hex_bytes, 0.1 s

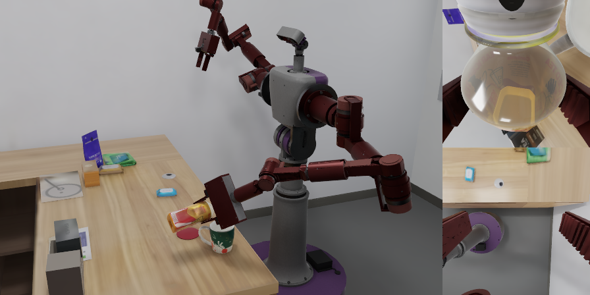R -95 406 2259, -28 95 -10, -33 0 95, 92. L -67 754 1424, -69 57 45, 36 81 -46, 63. Camera 906, 0 34 94, 100 0 0

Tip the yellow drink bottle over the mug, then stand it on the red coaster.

80080080080080080000087377D87A83885D6437A3
